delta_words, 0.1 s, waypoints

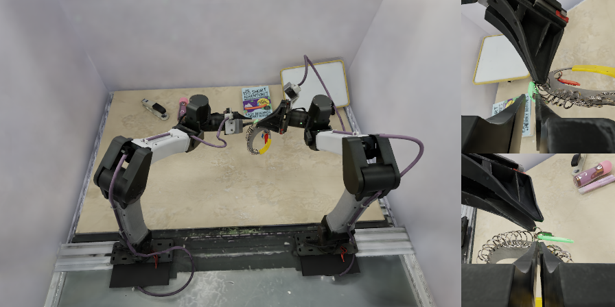R 102 673 534, -97 2 23, 22 37 90, 2. L 59 664 532, 98 11 14, 4 61 -79, 11. Camera 879, -1 86 52, 100 1 0

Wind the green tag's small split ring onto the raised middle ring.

R up 1 away 1 tipaway 0 close 2 L down 8 tipnear 1 tipleft 1 close 6
